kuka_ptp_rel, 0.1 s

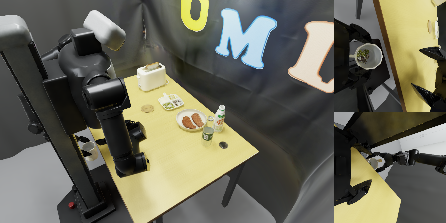R joints -3 -31 66 -106 14 -3 65, -24 106 47, -62 64 -45, 71 70 0, 92. L joints 60 20 -28 -72 -4 -39 22, -85 145 -85, 66 -24 -71, -34 -94 1, 80. Camera -121 -832 962, 41 64 -65, 85 -53 0

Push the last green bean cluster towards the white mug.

R: GRIP(92.4)
L: PTP_REL {A1 0.26, A2 0.41, A3 0.06, A4 0.75, A5 -0.14, A6 -1.05, A7 0.10}
L: GRIP(38.5)
